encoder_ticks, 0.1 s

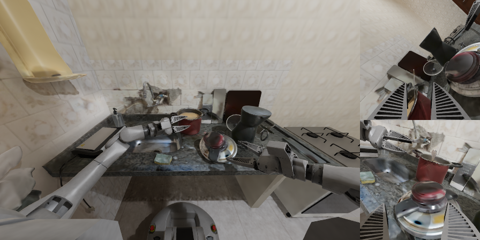R joints -116 -22 44 -142 19 -22 54, 264 -260 146, 74 55 -39, 65 -72 22, 119. L joints 61 37 15 -105 4 -19 -38, 438 -16 217, 49 -87 -7, -57 -26 -78, 50. Base. Camera -112 27 548, 87 0 -50, 0 -100 0
723,1794,2547,427,2260,1794,2666,119,2746,2467,2219,854,2090,1831,1616,50,0,0,2048

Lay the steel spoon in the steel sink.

723,1794,2547,427,2260,1794,2666,119,2746,2467,2219,854,2090,1831,1616,50,9,-4,2048
